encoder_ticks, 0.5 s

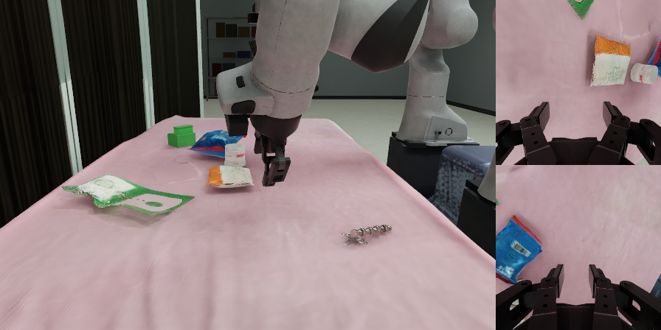R joints 13 -4 0 -134 -1 129 34, 480 -139 224, 0 -1 -100, -91 -42 1, 30. L joints 8 17 11 -133 -55 130 2, 486 315 84, 14 -57 -81, 24 -77 59, 64. Camera 470 911 266, 7 -95 -30, -100 -8 0
2201,2002,2044,523,2040,3521,2433,30,2141,2236,2176,530,1423,3525,2067,64

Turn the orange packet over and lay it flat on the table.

2239,2113,2084,613,2043,3544,2575,23,2186,2367,2129,687,1349,3386,2145,64
